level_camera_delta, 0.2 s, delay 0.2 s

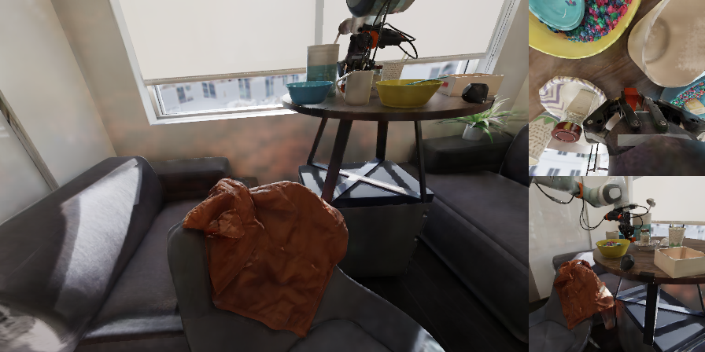R 317 102 860, -4 98 20, -99 -1 -17, 29. Camera 148, -3 47 88, 100 6 0

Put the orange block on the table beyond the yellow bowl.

R501507496499500499471
